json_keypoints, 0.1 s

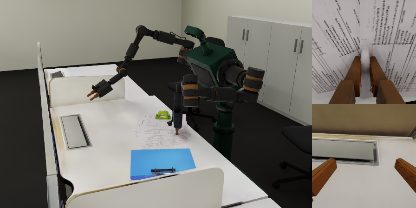R 706 -352 131, 86 6 -50, 8 -100 1, 72. L 288 126 17, 0 0 -100, -34 -94 0, 8. Camera 988 1673 812, -32 -88 -34, -94 35 0
{"right": {"points": [602.5, -359.1, 190.8, 702.6, -306.1, 130.2, 709.6, -397.6, 131.1]}, "left": {"points": [288.0, 125.7, 136.6, 283.0, 112.4, 16.6, 292.7, 138.8, 16.6]}}

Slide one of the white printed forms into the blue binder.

{"right": {"points": [602.7, -359.0, 190.7, 702.7, -306.1, 129.9, 709.7, -397.3, 130.9]}, "left": {"points": [288.0, 125.8, 136.6, 284.3, 116.3, 16.6, 291.2, 135.1, 16.6]}}
